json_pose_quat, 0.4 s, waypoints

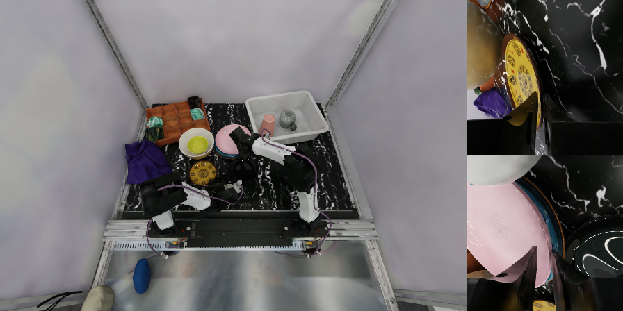R 386 -33 72, 55 -13 -82, -79 -41 -46, 16. L 224 126 23, 85 3 -52, -49 -31 -82, 4. Camera -178 15 971, 51 0 -86, 0 -100 0
{"right": {"position": [0.386, -0.033, 0.072], "rotation": [0.105, -0.793, 0.532, -0.278], "gripper": 0.016}, "left": {"position": [0.224, 0.126, 0.023], "rotation": [0.298, -0.710, 0.506, -0.388], "gripper": 0.004}}

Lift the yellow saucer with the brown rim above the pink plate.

{"right": {"position": [0.376, -0.037, 0.054], "rotation": [0.080, -0.805, 0.520, -0.273], "gripper": 0.015}, "left": {"position": [0.222, 0.130, 0.021], "rotation": [0.300, -0.711, 0.508, -0.382], "gripper": 0.000}}
